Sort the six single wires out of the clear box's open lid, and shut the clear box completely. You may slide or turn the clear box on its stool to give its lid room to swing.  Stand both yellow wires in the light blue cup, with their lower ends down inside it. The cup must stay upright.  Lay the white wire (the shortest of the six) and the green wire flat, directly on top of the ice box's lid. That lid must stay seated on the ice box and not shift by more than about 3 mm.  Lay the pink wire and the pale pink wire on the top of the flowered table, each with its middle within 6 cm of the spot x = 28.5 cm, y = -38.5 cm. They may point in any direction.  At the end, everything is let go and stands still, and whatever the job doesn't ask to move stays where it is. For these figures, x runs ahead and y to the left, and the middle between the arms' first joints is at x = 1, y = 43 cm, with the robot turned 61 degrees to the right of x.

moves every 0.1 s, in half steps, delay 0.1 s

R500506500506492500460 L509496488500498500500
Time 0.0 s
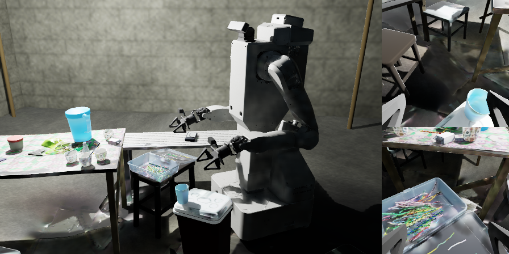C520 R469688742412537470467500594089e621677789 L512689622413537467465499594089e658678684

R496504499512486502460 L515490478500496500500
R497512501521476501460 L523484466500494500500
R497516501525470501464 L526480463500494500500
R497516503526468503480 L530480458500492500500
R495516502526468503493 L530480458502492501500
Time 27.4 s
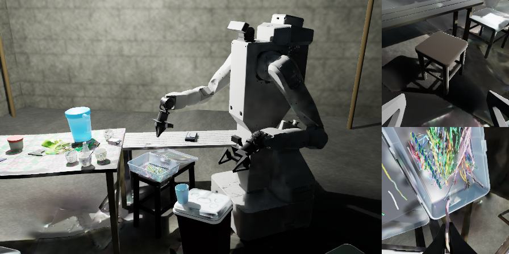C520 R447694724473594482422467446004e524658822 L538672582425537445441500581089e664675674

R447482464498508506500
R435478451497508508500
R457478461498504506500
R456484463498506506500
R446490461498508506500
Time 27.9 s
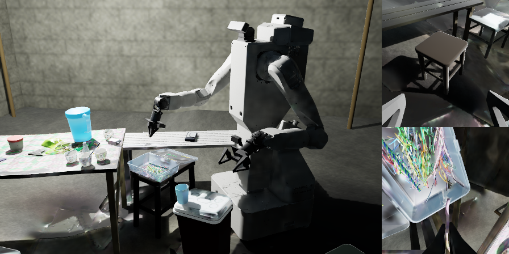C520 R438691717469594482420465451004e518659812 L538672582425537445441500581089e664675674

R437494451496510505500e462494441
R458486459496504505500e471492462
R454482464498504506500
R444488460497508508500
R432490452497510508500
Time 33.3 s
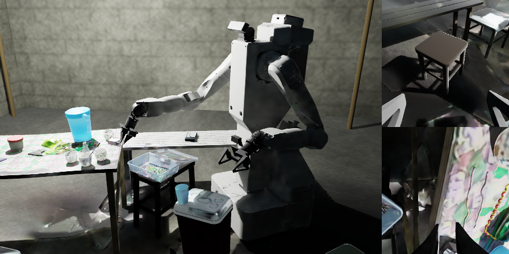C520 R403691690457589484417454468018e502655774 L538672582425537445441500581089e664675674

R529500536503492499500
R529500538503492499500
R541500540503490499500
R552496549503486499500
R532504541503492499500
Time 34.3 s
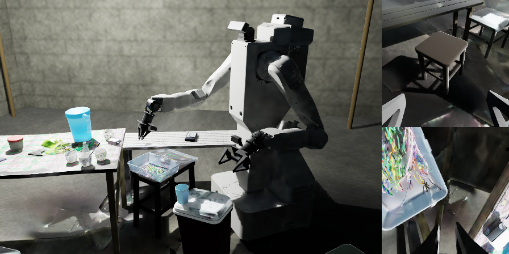C520 R425692710465592482422461451018e512658803 L538672582425537445441500581089e664675674

R541502540503490499500
R554502550503486497500
R532506541504492499500
R528510540504492499500
R539512540503490499500
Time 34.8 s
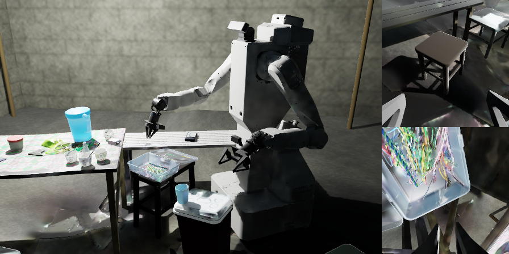C520 R435694720470594482425465443018e517657815 L538672582425537445441500581089e664675674

R549514548503486499500
R530516539503492499500
R529520536503492499500
R534522536503488499500
R542526543503486499500
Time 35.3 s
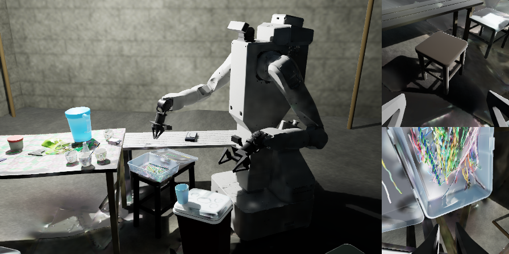C520 R444699728474595482429469437018e523655825 L538672582425537445441500581089e664675674

R527524536503492499500
R527528531503492497500
R531532531501490498500
R537540537503488499500
R529532532503492497500
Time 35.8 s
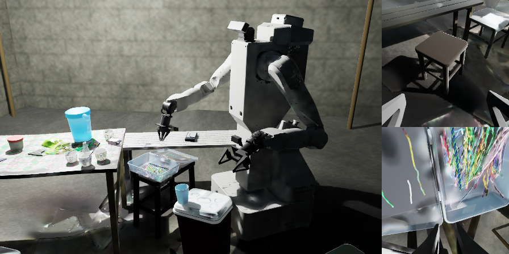C520 R454706737479596481436472429018e529652835 L538672582425537445441500581089e664675674

R526532527503492497500
R529538526501488498500
R536548536503486499500
R527536531503492499500
R528536527503492497500
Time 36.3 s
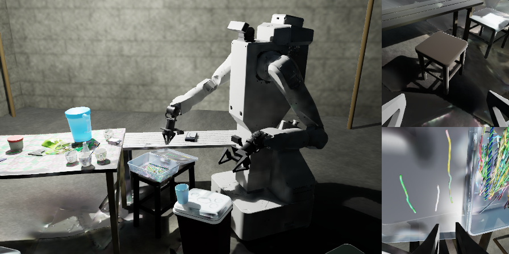C520 R462716745483597483441476423018e534648842 L538672582425537445441500581089e664675674

R528540527503490499500
R529542532503488499500
R523532530503492499500
R515534518503494499500
R502532505
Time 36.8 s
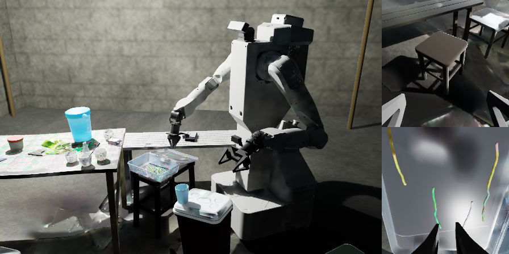C520 R470725751488598484447480418018e538646846 L538672582425537445441500581089e664675674

R497528501
R501524498497498501500
R503522499
R498518499500498500500
R499514497
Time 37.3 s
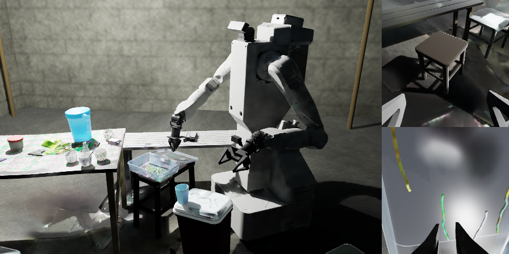C520 R471731753488598484448480417018e539647846 L538672582425537445441500581089e664675674

R498512495
R497510497499496502500
R497512497
R495506496
R491498495
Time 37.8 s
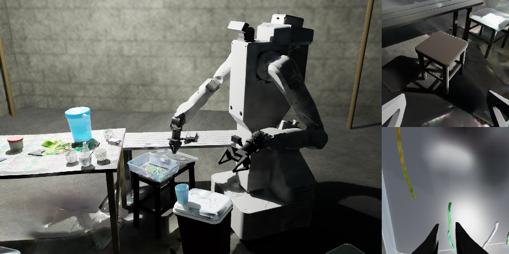C520 R472735753489598485449482416018e539648845 L538672582425537445441500581089e664675674

R491496495
R491496495
R495498496
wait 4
R496504499
R494510498
R494508498
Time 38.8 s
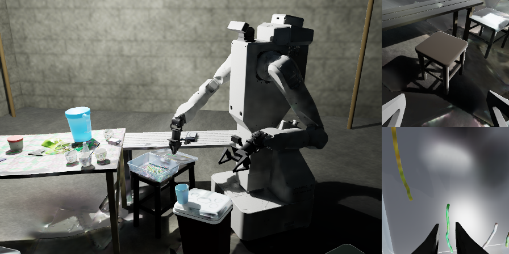C520 R471736753489598484449481416018e539649844 L538672582425537445441500581089e664675674

R497508497
R497508497
R496510499
R497512497
R495512496
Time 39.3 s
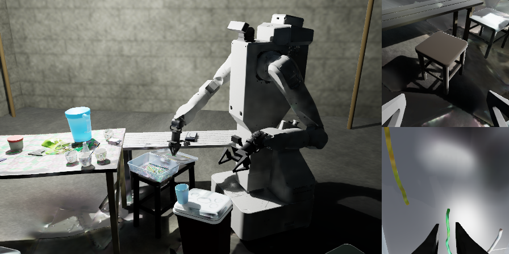C520 R471738752489598484449481416018e539650843 L538672582425537445441500581089e664675674

R495512496
R500500500
R500500500
hold
hold
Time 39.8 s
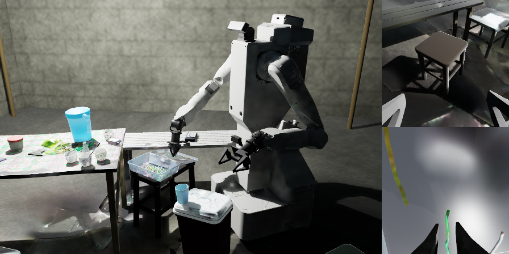C520 R471739752489598485450481416018e539651842 L538672582425537445441500581089e664675674

hold
hold
R498500499500500500487
R498500499500500500487
R499500497500500500495
hold
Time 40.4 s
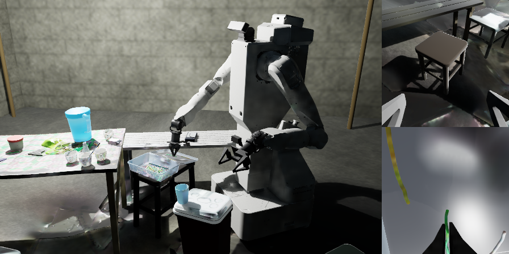C520 R471740753489598485450482416004e539651843 L538672582425537445441500581089e664675674

hold
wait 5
R502486501
R505472504
R506462507
R507458511
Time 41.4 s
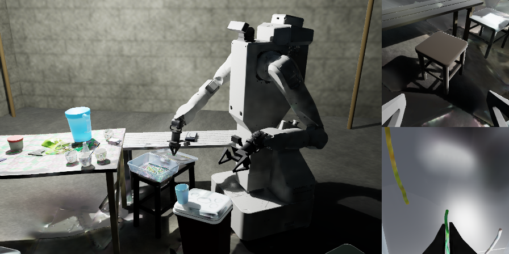C520 R471738752489598484450481415004e539650843 L538672582425537445441500581089e664675674

R503476514
R505494515
R507502511
R505502510
R505502510
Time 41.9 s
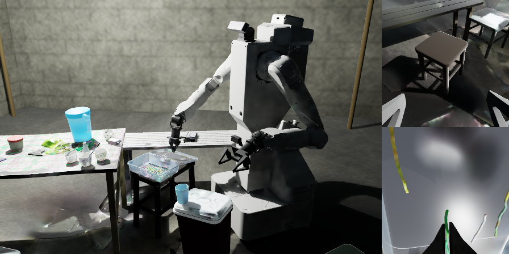C520 R471732752488598483451479416004e539647846 L538672582425537445441500581089e664675674

R504500506
R502500505
hold
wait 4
R503476492
R506450485
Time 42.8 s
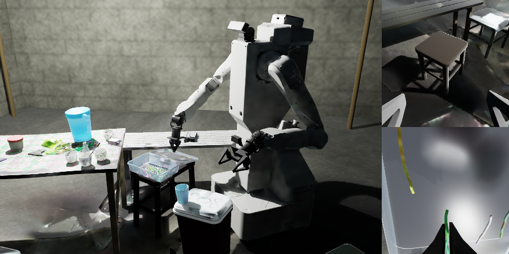C520 R472732753489598485450481415004e539647846 L538672582425537445441500581089e664675674

R511454457498500499500
R516474438
R522488423496502501500
R530494417
R526494418496502499500
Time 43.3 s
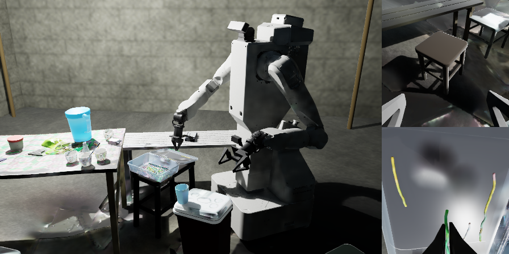C520 R477726743490598485448482416004e538651842 L538672582425537445441500581089e664675674

R521492420
R519490420
R523492419497502501500
R523492419
R524492417
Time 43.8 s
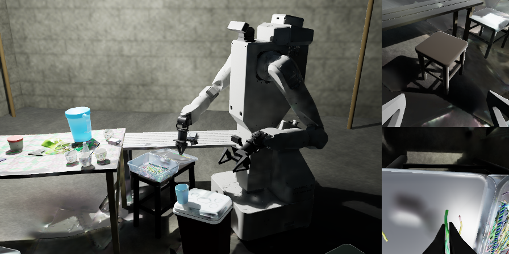C520 R484726726491599485446483417004e537660830 L538672582425537445441500581089e664675674

R521492418496502501500
R521494420
R521494420
R523496421498502499500
R523492419
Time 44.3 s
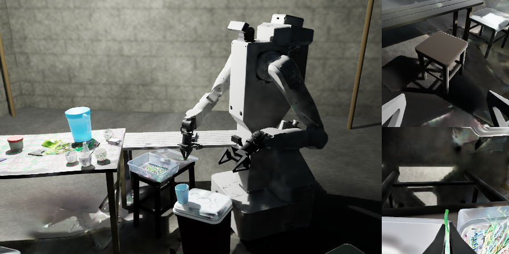C520 R491726710492598484445482418004e537668819 L538672582425537445441500581089e664675674

R521492420496502501500
R523492421
R522494423
R523494421498502499500
R523494419
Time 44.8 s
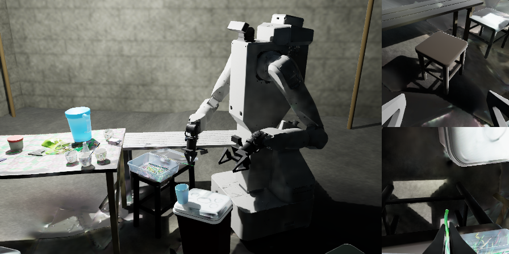C520 R498726691493598483444482419004e537674803 L538672582425537445441500581089e664675674

R523494421496502501500
R523496421
R524498424
R524500424498502499500
R523502421
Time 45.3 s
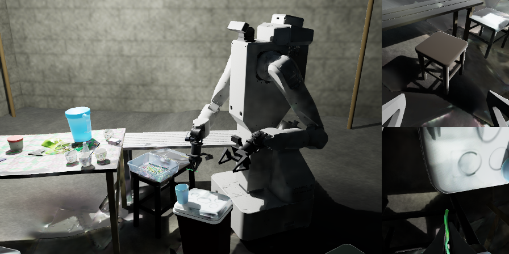C520 R505727673494598482442482421004e538678788 L538672582425537445441500581089e664675674

R523506421497502501500
R524508424497502501500
R524514424
R521518425496502499500
R521518425
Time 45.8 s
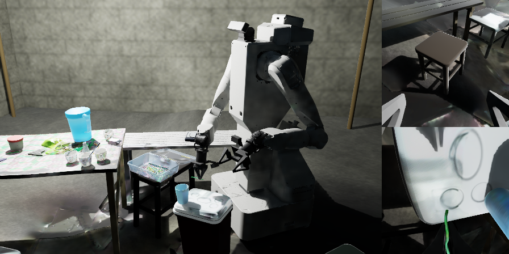C520 R512731657495598482440482422004e541681772 L538672582425537445441500581089e664675674

R522522427e509500435
R522526429497502501500
R517524436
R512514455
R506518472
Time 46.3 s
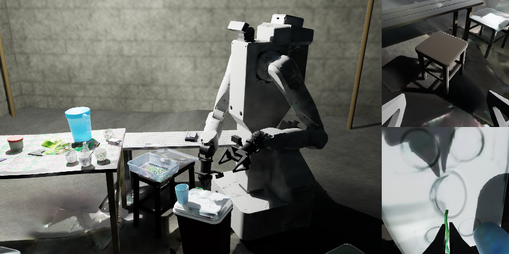C520 R518738642495598481439482423004e545681759 L538672582425537445441500581089e664675674

R500526483
R498530489
R500524489
R500518489
R502512488
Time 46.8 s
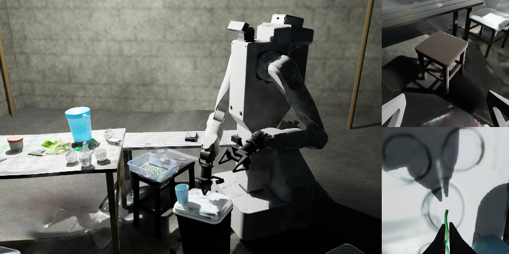C520 R517744639494598481438481424004e546681755 L538672582425537445441500581089e664675674

R503512491
R505512493
R505514493
R505514493
R505508493
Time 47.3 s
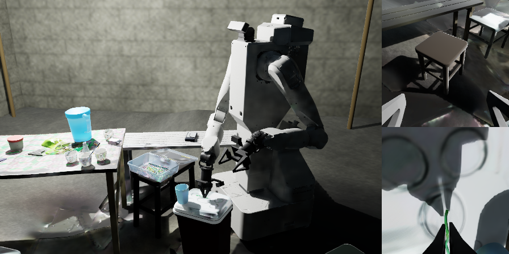C520 R518747638494598481438481424004e547681753 L538672582425537445441500581089e664675674

R504500495e492498499
R502498494e491498501
R499498496
R489494496
R487494495
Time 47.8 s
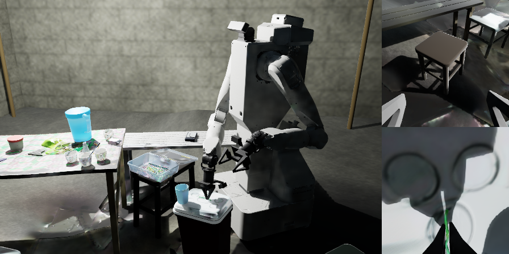C520 R521749637496598481440482422004e548681753 L538672582425537445441500581089e664675674

R492496497
hold
hold
hold
R500500500500502500515
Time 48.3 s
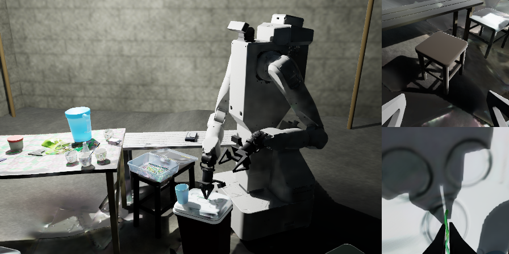C520 R520748637495598480439481423004e547681753 L538672582425537445441500581089e664675674

R500500500500502500515
R502500501500500500509
hold
hold
hold
